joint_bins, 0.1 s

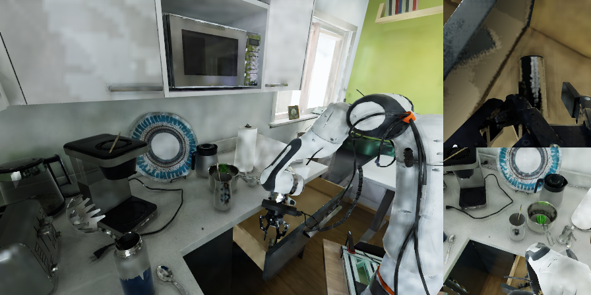R joints -38 16 10 -142 36 137 28, 380 -117 -117, -1 50 -86, 100 3 0, 44. Camera 321 528 565, 41 -84 -36, -90 -44 1

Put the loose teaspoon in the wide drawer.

128 117 127 128 124 118 133 129
